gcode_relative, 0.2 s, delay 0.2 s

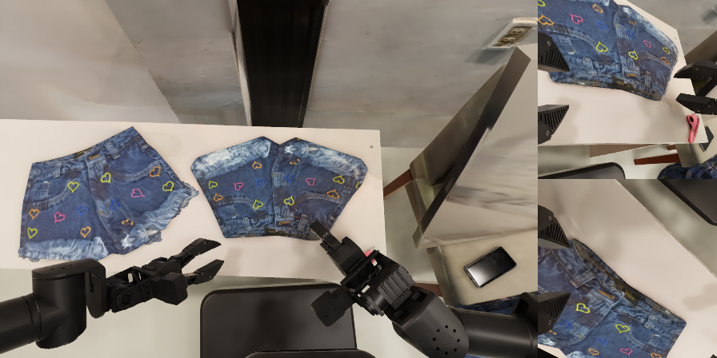R 292 -101 75, 45 28 -85, 65 55 53, 52. L 256 155 74, 36 -63 -69, -91 -10 -40, 39. Camera 215 27 913, 26 -1 -97, -4 -100 0

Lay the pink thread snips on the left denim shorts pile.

T1 G91 G1 X-14.6 Y-23.8 Z-5.2 A-4.7 B6.1 C0.7 S62.3
T2 G91 G1 X-2.5 Y36.6 Z21.3 A5.6 B1.0 C-0.1 S39.7
